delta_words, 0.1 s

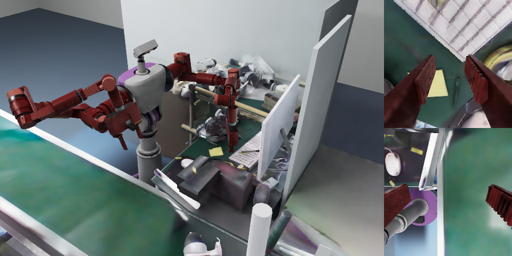R -267 931 1253, 27 95 -18, -56 1 -83, 92. L 213 1163 1507, 2 100 0, 3 0 -100, 34. Camera 1229, 0 56 83, 100 0 0

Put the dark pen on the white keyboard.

L left 66 down 3 near 13 cw 1 tipleft 1 open 1
